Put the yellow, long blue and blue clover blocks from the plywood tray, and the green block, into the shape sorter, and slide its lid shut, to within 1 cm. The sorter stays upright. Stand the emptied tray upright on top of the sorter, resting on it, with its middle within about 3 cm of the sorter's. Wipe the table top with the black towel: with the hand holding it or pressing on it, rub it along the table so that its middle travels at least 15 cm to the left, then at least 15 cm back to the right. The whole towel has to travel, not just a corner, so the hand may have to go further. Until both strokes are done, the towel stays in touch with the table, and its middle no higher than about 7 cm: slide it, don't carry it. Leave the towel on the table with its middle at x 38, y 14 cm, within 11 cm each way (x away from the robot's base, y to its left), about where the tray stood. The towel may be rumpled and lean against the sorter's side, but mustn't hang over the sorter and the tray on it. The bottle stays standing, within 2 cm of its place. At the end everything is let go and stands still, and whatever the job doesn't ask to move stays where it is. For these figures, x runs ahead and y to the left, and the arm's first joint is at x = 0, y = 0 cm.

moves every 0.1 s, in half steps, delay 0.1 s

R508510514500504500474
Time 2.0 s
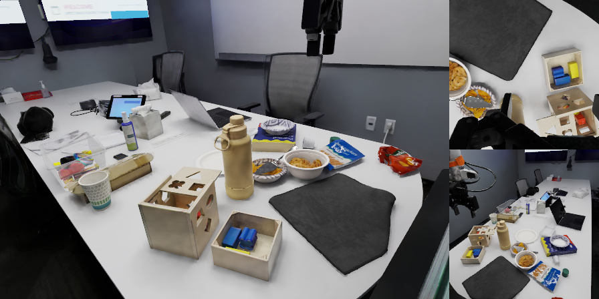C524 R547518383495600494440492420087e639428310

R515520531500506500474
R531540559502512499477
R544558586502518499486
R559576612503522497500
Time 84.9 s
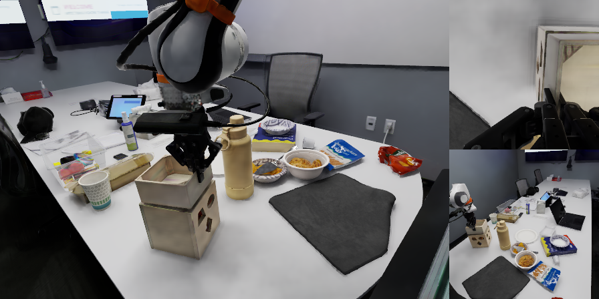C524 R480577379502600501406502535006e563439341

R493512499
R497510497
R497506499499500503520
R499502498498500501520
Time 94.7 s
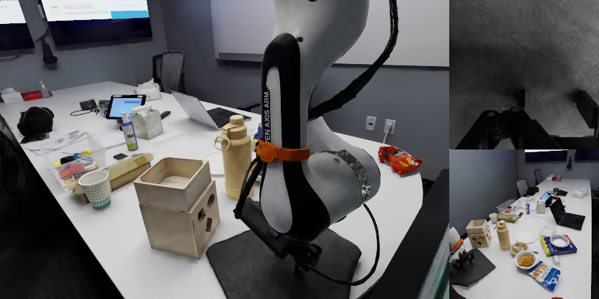C524 R524622352497600505448494585059e548457344

R457564392490504491500e456554405
R455568397491502493500e455558408
R454564395493502494500
R458560398491500495500
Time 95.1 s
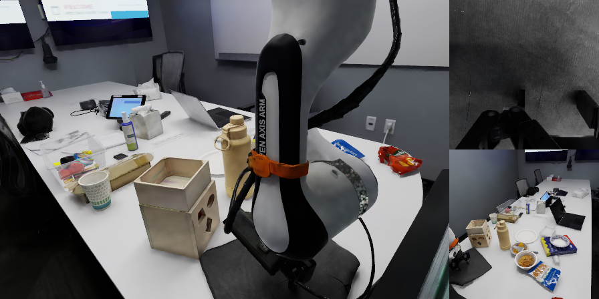C524 R520622346497600504449495586059e546457335

R462560409491500493500
R468560418491500493500
R475558428491502493500
R475556430493502494500
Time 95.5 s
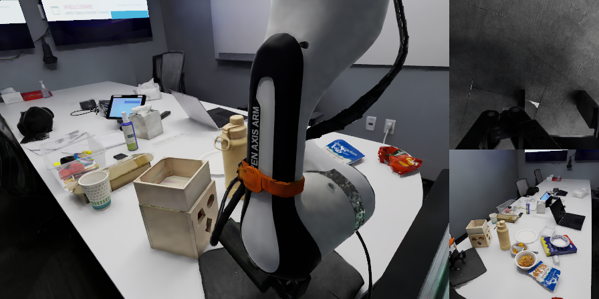C524 R516623341498600503448496585059e546457328

R475554430491502495500
R472554427491502495500
R470554423491502495500
R471554425491502495500
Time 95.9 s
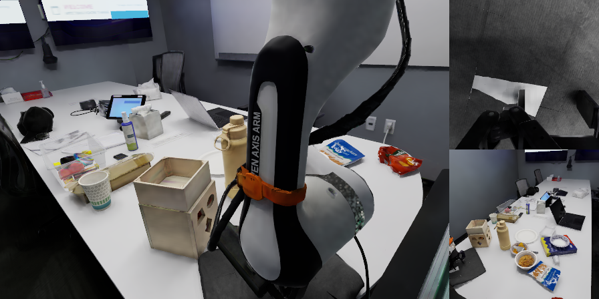C524 R515623339498600504449496586059e546457324

R475554428491502495500
R478554431491500495500
R481554434491500495500
R483554438491502495500
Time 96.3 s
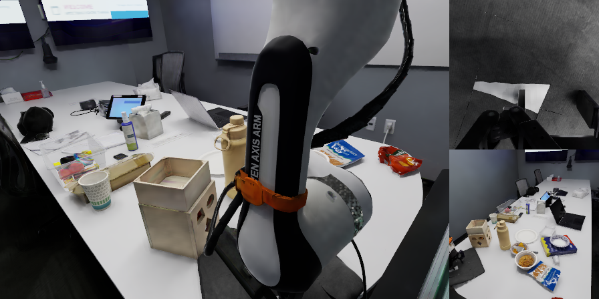C524 R514623338498600504449496586059e546457322

R500500500500500500500
hold
R500498500
R502498499
R502496499
R504494498
R504496498
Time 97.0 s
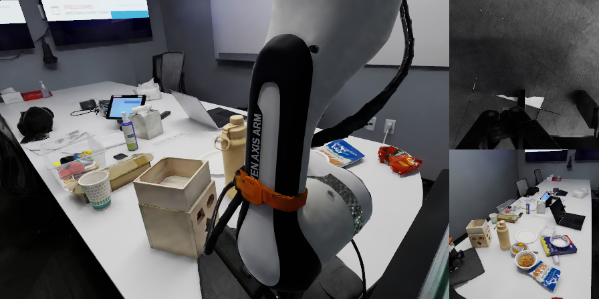C524 R514623338498600504449496586059e546457321

R504496498
R504496498
R504496498
R504496498
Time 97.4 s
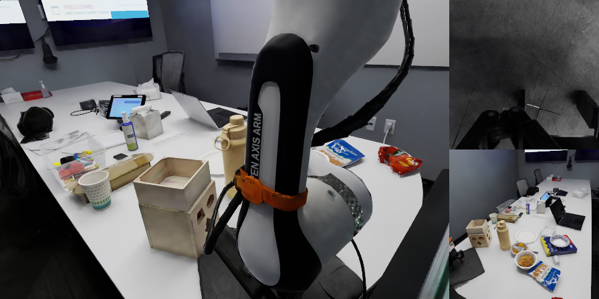C524 R514623338498600504449496586059e546457322

R504496498
R504496498
R504496498
R504496498
R504504498497500497500
R504516498491500495500
R504522498491500495500
R504528498493500494500
R504532498494498496500
R504534498
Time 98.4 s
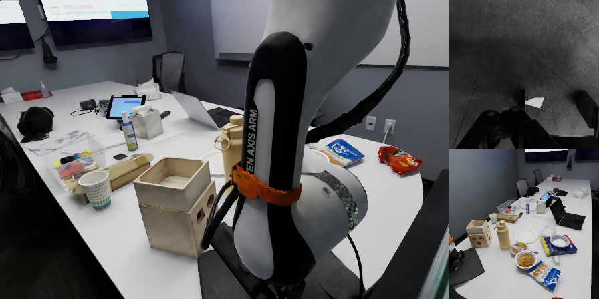C524 R514623338499600501450498586059e546457323

R504538498
R504540498
R514542514
R527542528
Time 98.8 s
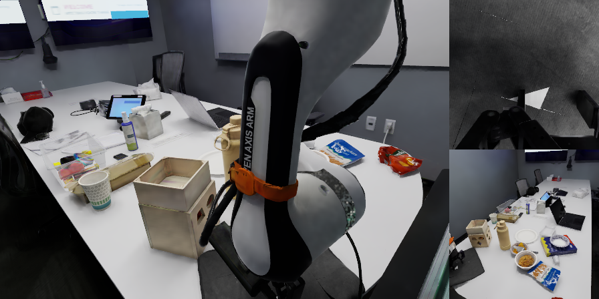C524 R514623338499600500450499586059e546457326

R543542545
R557542565
R571540583504498494500
R586542598506498493500
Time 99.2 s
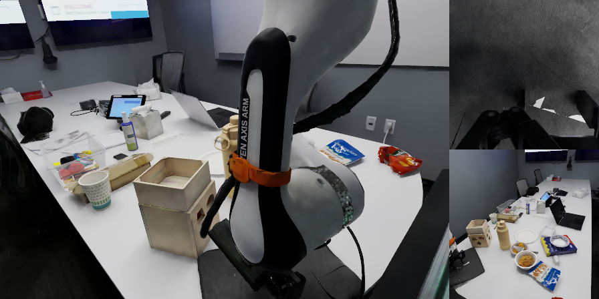C524 R514623339496600497448501586059e546457335

R598544606507500491500
R606546605506500489500
R606546594504498490500
R607550586504496490500
